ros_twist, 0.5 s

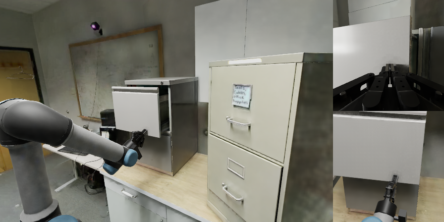R 575 111 377, 91 -9 42, 42 1 -91, 1. Camera -183 -561 739, 81 54 -23, 54 -84 -4

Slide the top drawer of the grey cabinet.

twist: {linear: {x: 0.034, y: 0.000, z: 0.000}, angular: {x: 0.00, y: 0.00, z: 0.00}}
gripper: {position: 0.000}
